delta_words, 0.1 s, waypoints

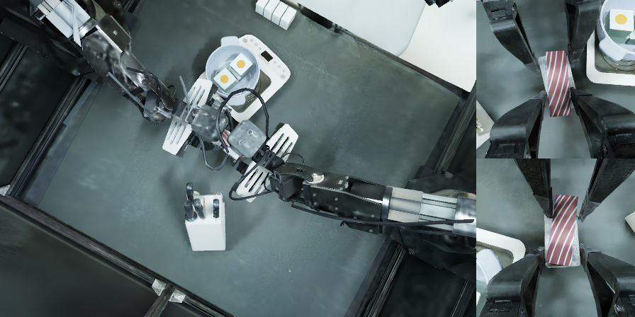R -37 675 105, 60 75 -28, -45 3 -89, 36. L 2 658 80, -54 74 41, 60 -1 80, 23. Camera 778, 0 100 9, 100 0 0

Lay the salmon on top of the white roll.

R left 1 down 1 away 1 tipleft 1 close 36 L right 16 up 22 near 12 tipleft 1 close 23
